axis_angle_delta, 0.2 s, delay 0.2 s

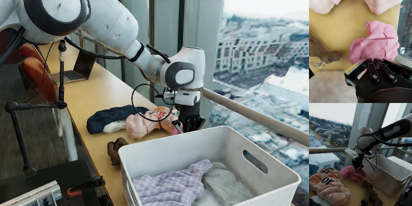R 700 222 59, -1 -4 -100, 100 -2 -1, 11. Camera 295 -420 527, 35 85 -39, 92 -38 0

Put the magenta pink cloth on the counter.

position: 0.3 0.5 -1.8; rotation: 0.95 -0.25 -0.19 2.3; gripper: 3.8
